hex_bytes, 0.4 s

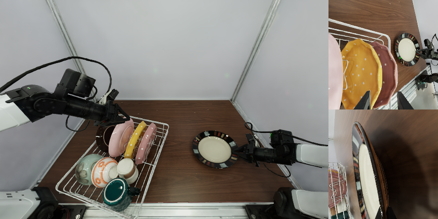R 344 533 322, -67 57 47, 55 81 -20, 4. L -155 326 337, 67 65 35, 74 -63 -24, 31. Camera 582, 0 63 77, 100 0 0

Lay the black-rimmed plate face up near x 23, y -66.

8008008008027F77F4FFF80C7FD7F38038107F5A99
